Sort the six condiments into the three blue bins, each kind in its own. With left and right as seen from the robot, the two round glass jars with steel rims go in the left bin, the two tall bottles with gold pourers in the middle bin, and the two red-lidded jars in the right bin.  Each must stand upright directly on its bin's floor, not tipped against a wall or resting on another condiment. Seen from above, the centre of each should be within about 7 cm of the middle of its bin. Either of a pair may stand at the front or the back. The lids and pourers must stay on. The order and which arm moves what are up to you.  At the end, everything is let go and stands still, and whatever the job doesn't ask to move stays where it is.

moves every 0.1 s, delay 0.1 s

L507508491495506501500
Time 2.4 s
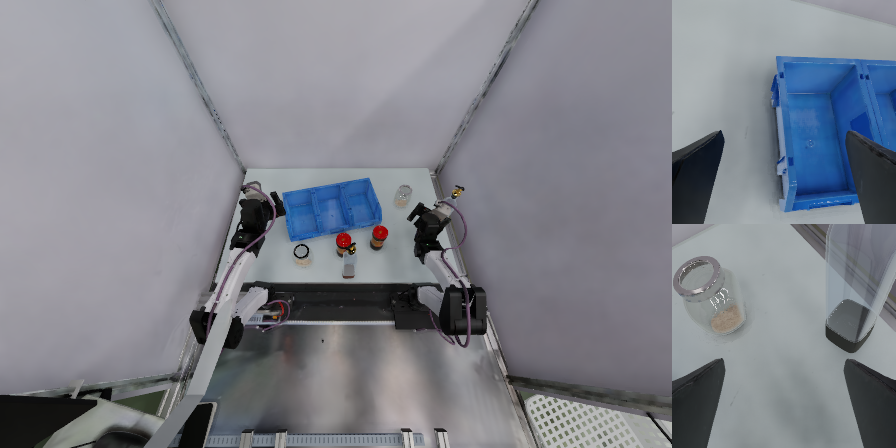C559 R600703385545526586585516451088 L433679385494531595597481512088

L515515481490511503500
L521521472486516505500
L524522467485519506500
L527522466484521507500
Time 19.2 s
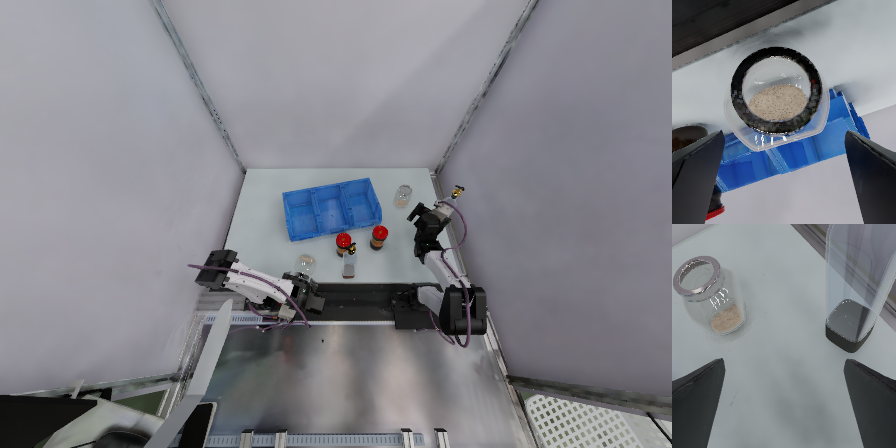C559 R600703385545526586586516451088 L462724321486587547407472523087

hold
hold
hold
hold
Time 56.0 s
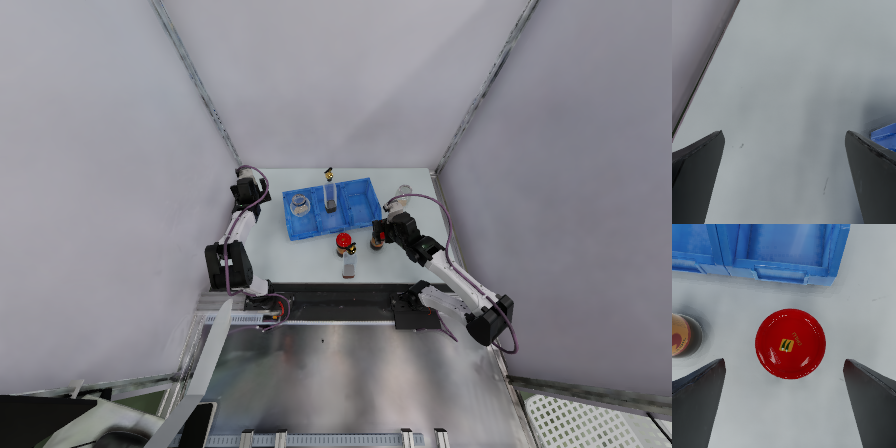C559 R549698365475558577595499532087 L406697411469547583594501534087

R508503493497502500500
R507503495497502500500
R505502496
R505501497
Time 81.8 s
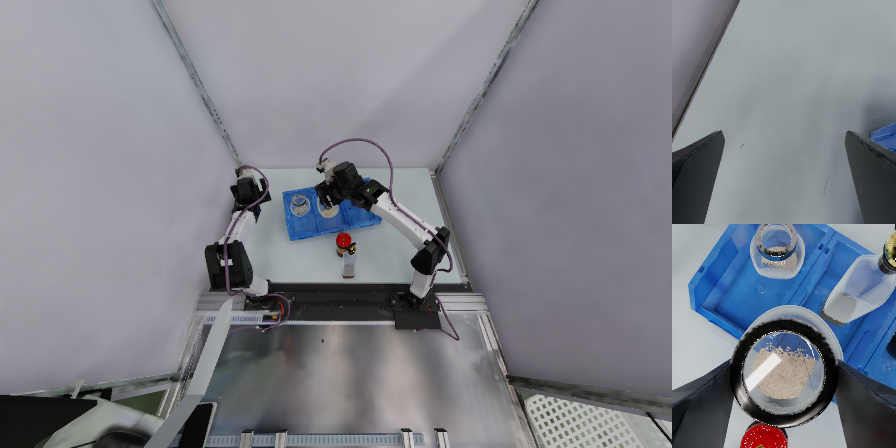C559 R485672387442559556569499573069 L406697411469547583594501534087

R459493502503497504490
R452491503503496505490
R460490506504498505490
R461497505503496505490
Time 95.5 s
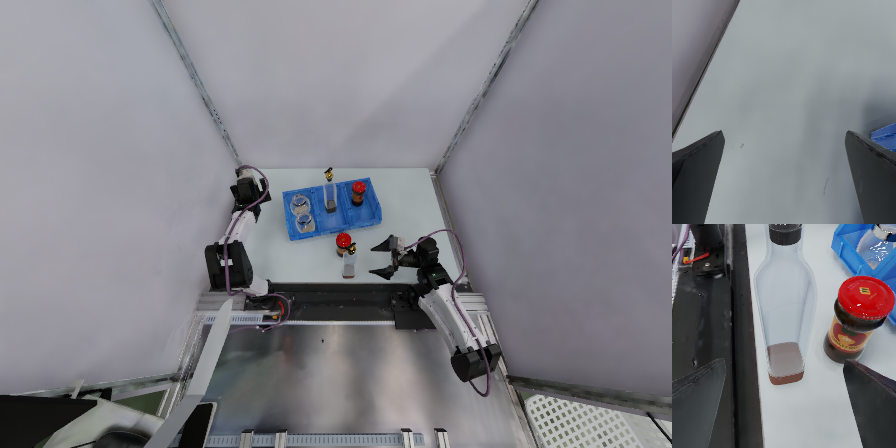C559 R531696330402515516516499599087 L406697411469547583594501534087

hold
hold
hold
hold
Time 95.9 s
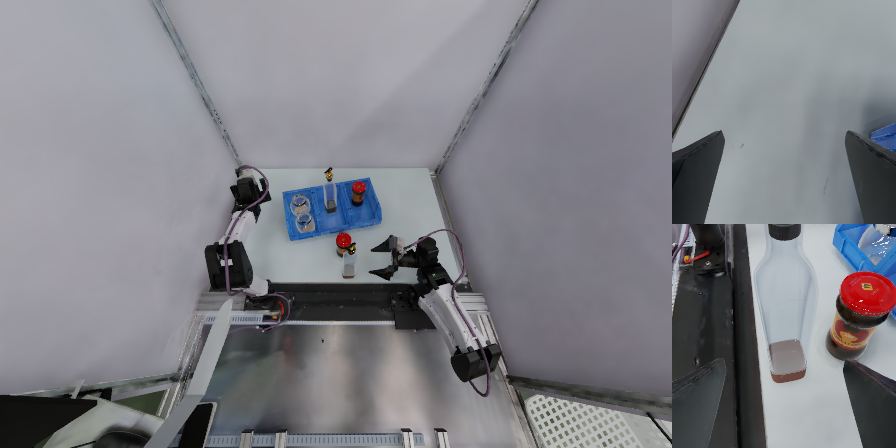C559 R531697330402515516516500599087 L406697411469547583594501534087

hold
R487502502
R475506504
R464509507
R465514514499503501500
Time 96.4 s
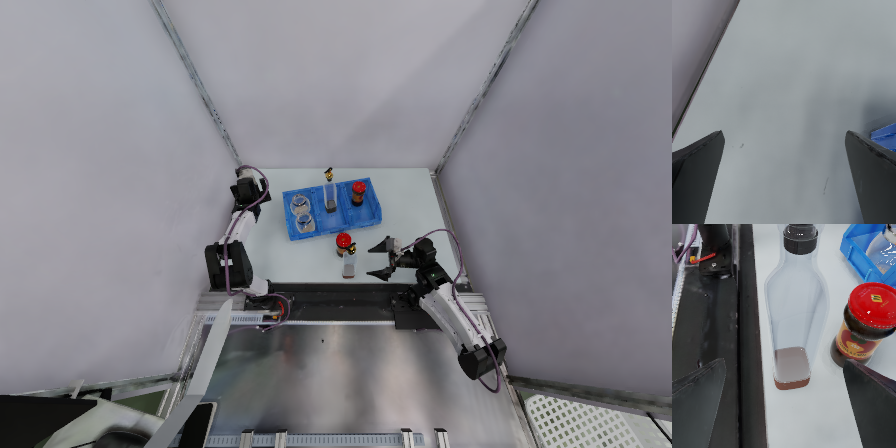C559 R524697328402516509509499600087 L406697411469547583594501534087

R470515520499507501500
R476510521501508502500
R480504517503507503500
R484502513503506504500
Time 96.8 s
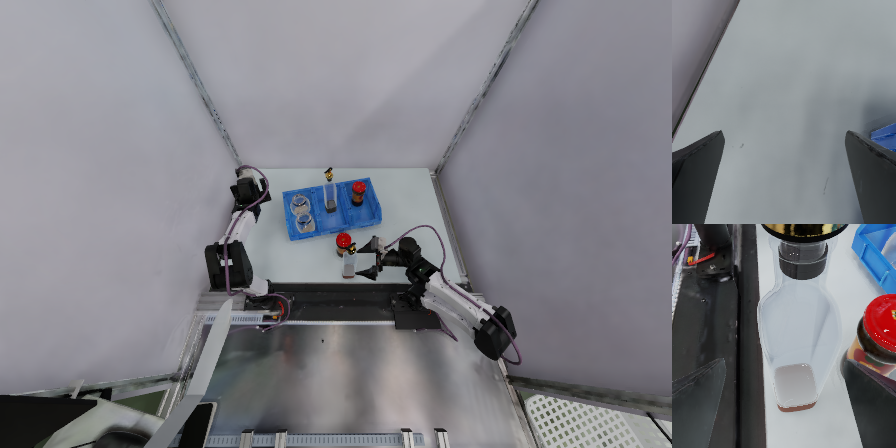C559 R516701332402518512512500599087 L406697411469547583594501534087

R487502509502505504500
R489504507501504503500
R491505506500503502500
R491506505500503502500
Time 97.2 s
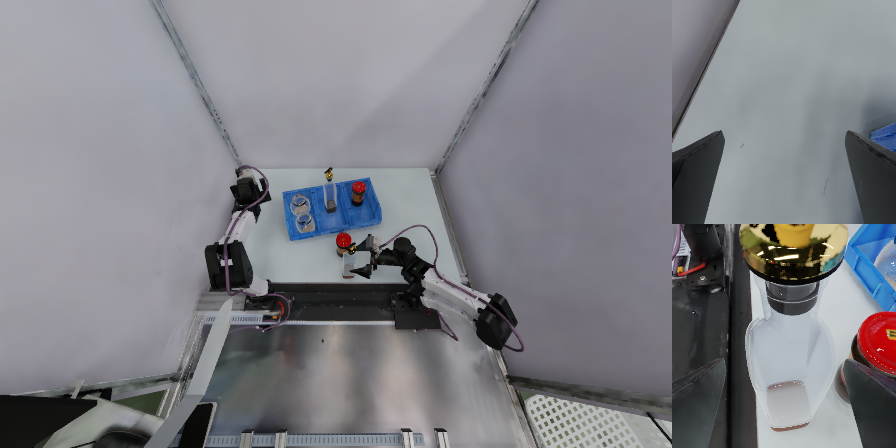C559 R512701333402516513513499599087 L406697411469547583594501534087

R492506504500502502500
R492504503501502503500
R495503503501502503500
R498502502
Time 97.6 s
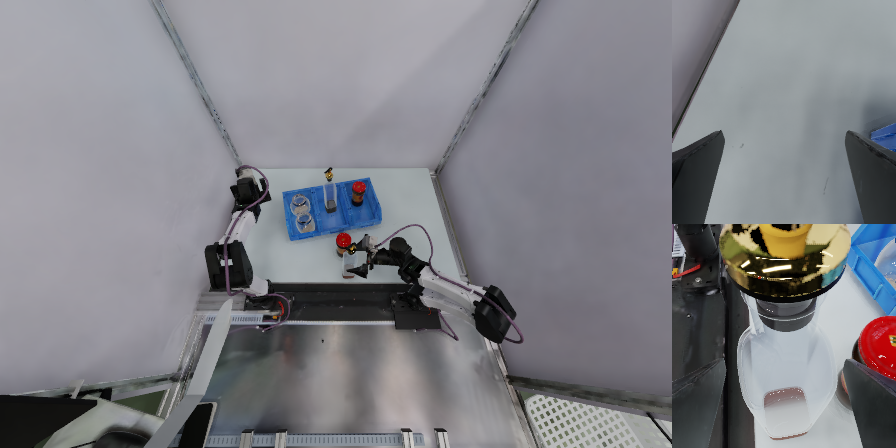C559 R510702334402517514514500599087 L406697411469547583594501534087

R500503501
R501502500
R501503499
R501504499
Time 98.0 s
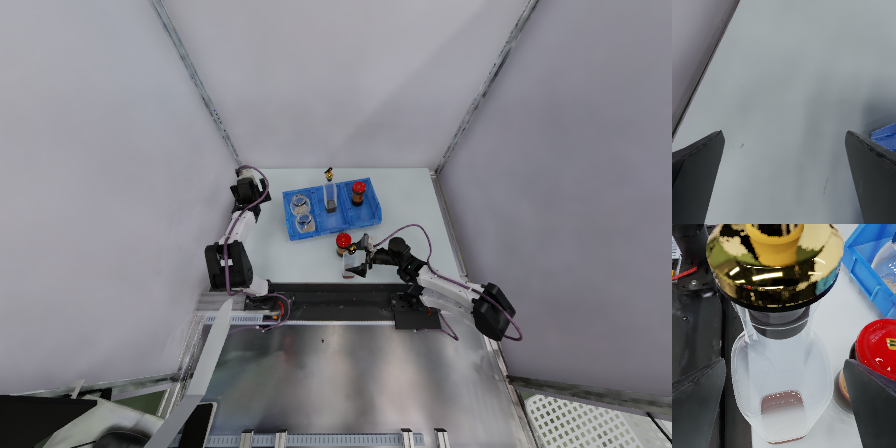C559 R510702334402516515515499599087 L406697411469547583594501534087

R501503499
hold
hold
hold
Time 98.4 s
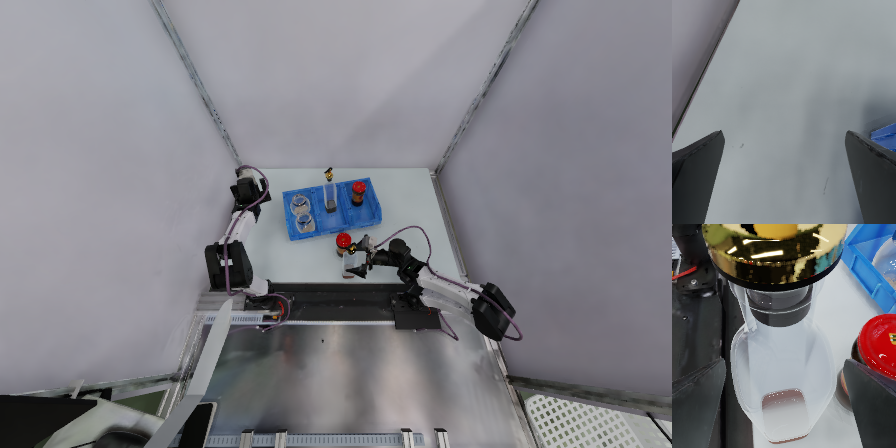C559 R510703334402515516516500599087 L406697411469547583594501534087

hold
hold
R500502499
R500502499499500499460
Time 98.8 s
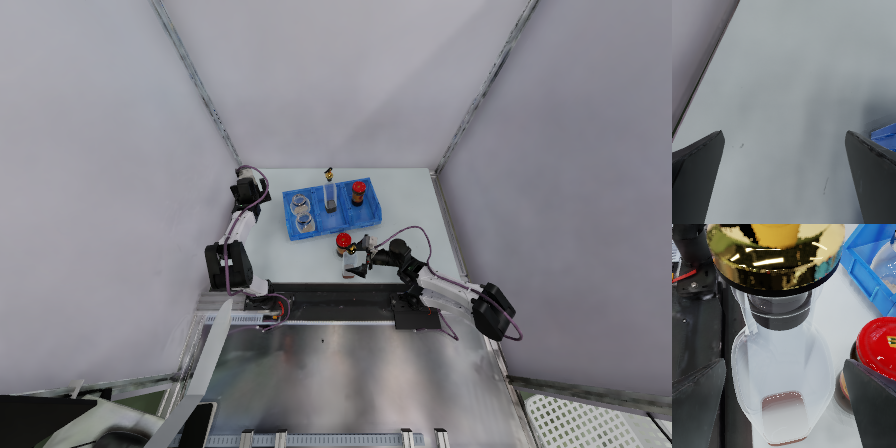C559 R510703334402515516516500599087 L406697411469547583594501534087

R500502500499500499460
R501501500499500499460
R501501501500500499460
R501501500500500499460
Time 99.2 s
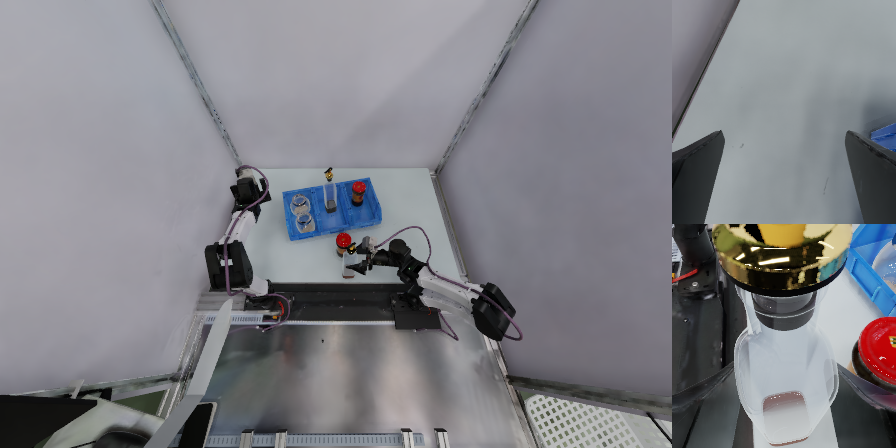C559 R510703334402515515516500599059 L406697411469547583594501534087

R500501500499499499460
R497483502505499505490
R494464504511499510490
R494443504511500510490
R495422503510500510490
R495423503510500511490
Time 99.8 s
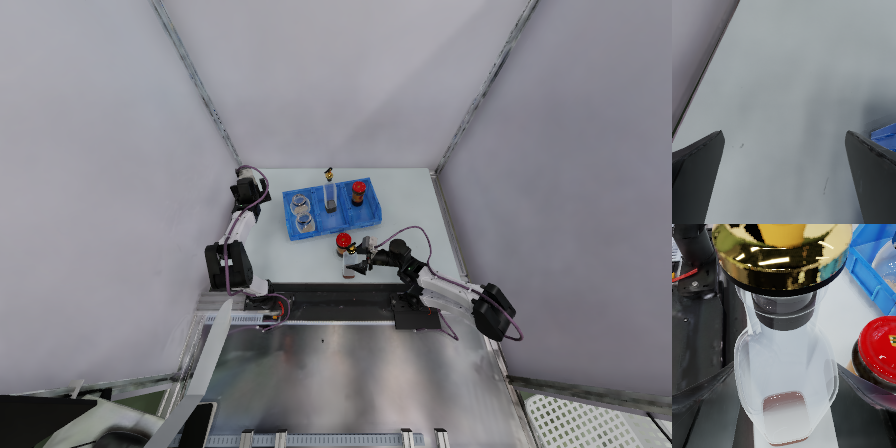C559 R510699334403516516516501599059 L406697411469547583594501534087

R493429504512500512490
R492425503511502512490
R492416502508504510490
R492416503509503511490
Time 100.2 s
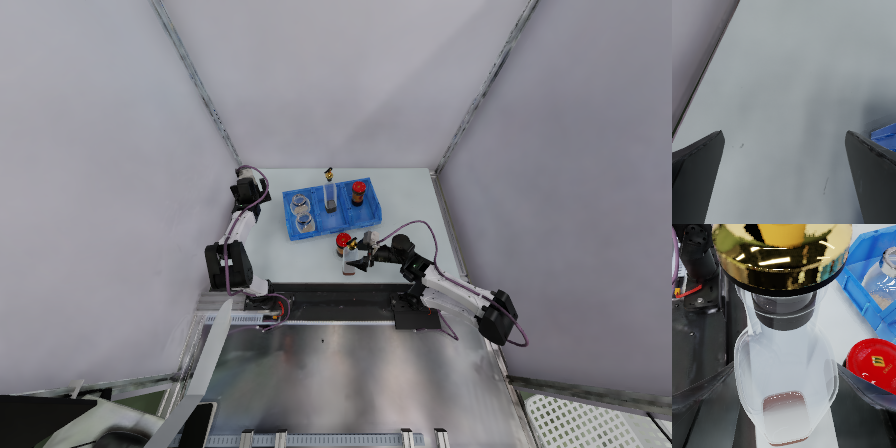C559 R509689333403517517517500598059 L406697411469547583594501534087

R493422505511503514490
R492421506510507514490
R489415505506511512490
R489415505507510513490
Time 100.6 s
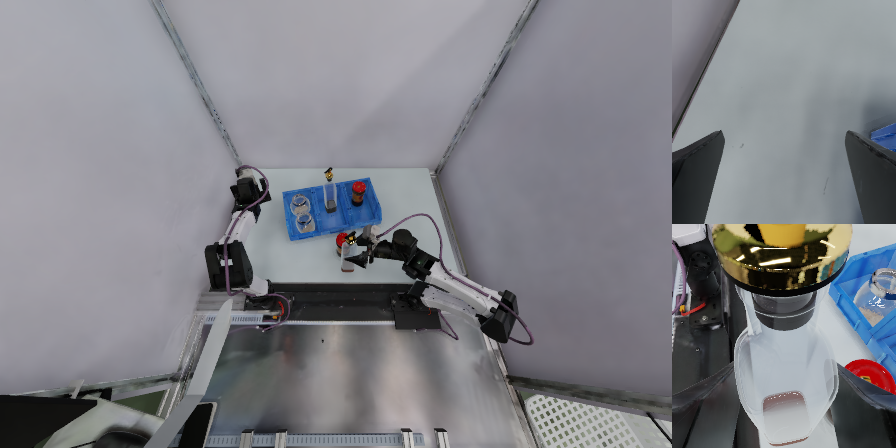C559 R507681334404517521522500598059 L406697411469547583594501534087

R492420507510507516490
R492423516508513516490
R487422522506520515490
R487421519507517516490
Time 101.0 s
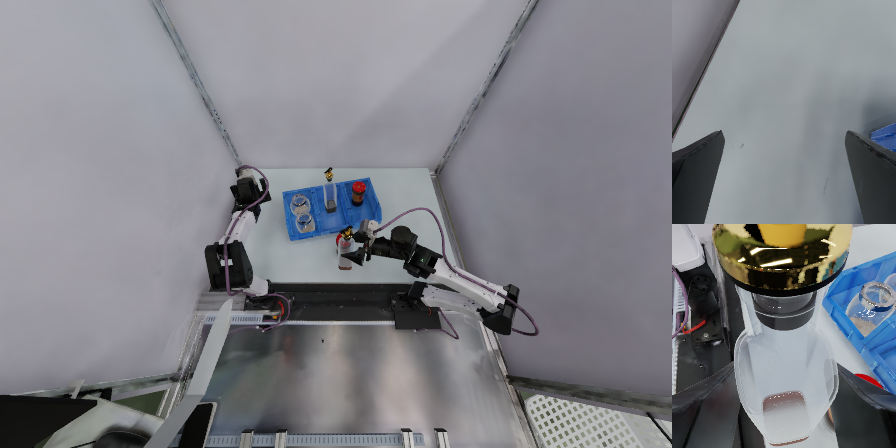C559 R504672335406518530530500595059 L406697411469547583594501534087

R491422513509512518490
R496422530509515519490
R498430530508514517490
R497431524508510518490
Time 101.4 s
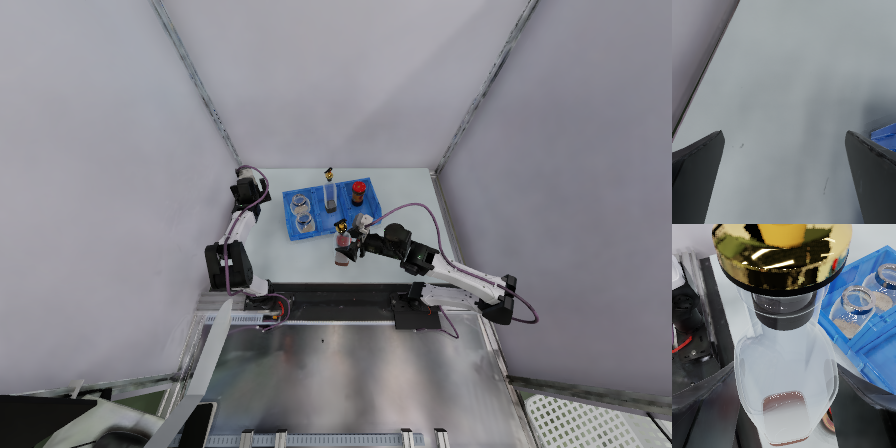C559 R500666339410518539539499592059 L406697411469547583594501534087

R495424532509514519490
R496426525509511519490
R496426521510509519490
R498428527511509519490
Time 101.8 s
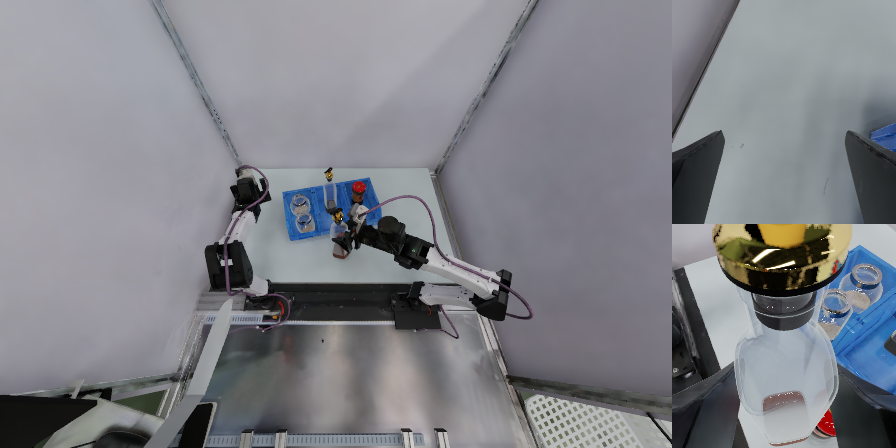C559 R499663346414519547548499588059 L406697411469547583594501534087

R500431522511506519490
R497428534511508519490
R497430525512506519490
R497430516512504519490
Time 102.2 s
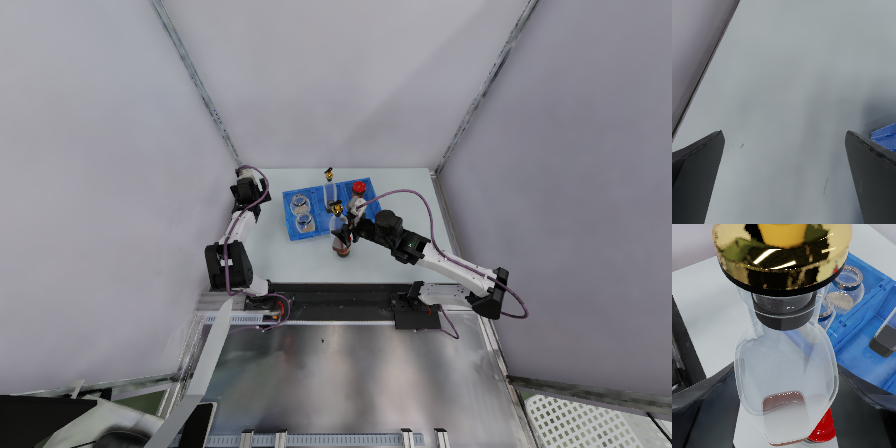C559 R499663353417521552553499585059 L406697411469547583594501534087

R496427522513505519490
R496425519513504520490
R496426517513504520490
R498430511513502519490
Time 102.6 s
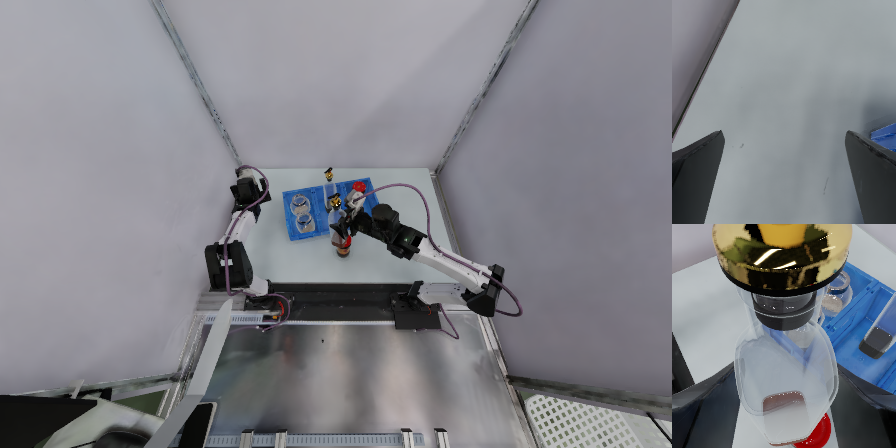C559 R498661357419521555556499583059 L406697411469547583594501534087

R496429521514503519490
R496429520514503519490
R496429518514503519490
R495428524515503519490
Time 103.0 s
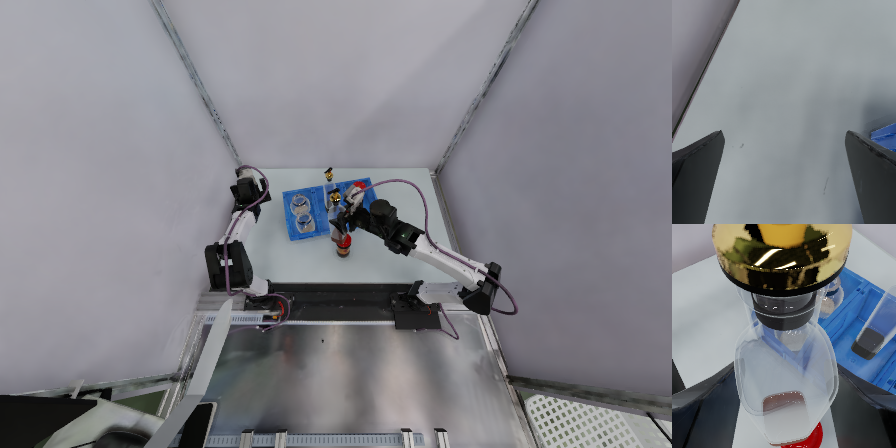C559 R498662361421522557558499581059 L406697411469547583594501534087

R495425519515502520490
R496425517515502520490
R497427509516501520490
R497426504516500520490
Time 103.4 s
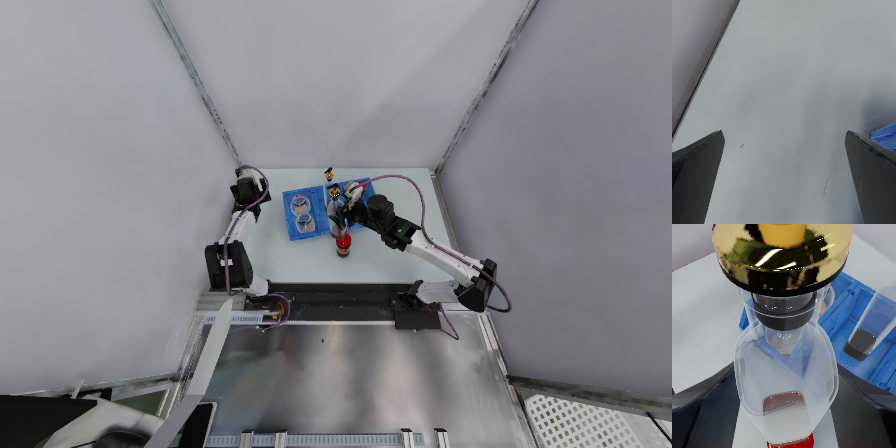C559 R497662365422522559560499580059 L406697411469547583594501534087

R497426504516500520490
R497426503516500520490
R495427518516502519490
R496435519514503517490
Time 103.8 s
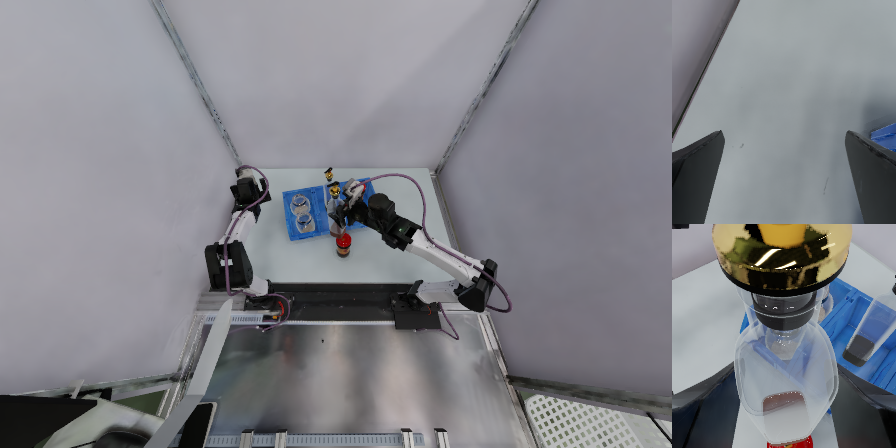C559 R497653367421514560561499579059 L406697411469547583594501534087

R495451532512505514490
R493473540509506510490
R491486548506507507490
R492488539506505506490
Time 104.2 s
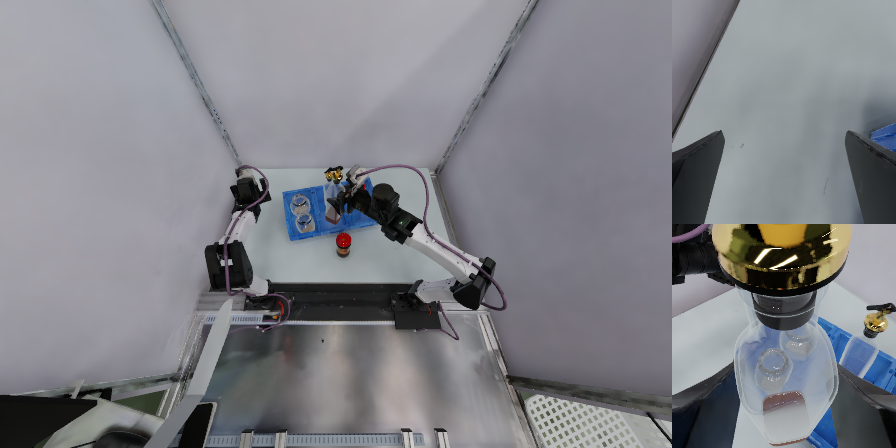C559 R496649376425508565565499576059 L406697411469547583594501534087

R494487536507505507490
R496484534509506509490
R497484539510507510490
R497481533510506510490
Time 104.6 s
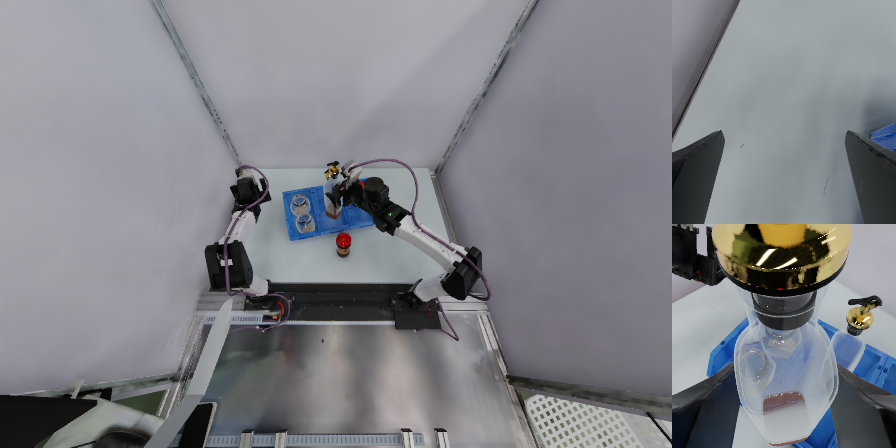C559 R495655387429511569570499572059 L406697411469547583594501534087

R498490531509507509490
R499495529509508509490
R499501531510510510490
R501501526508509509490
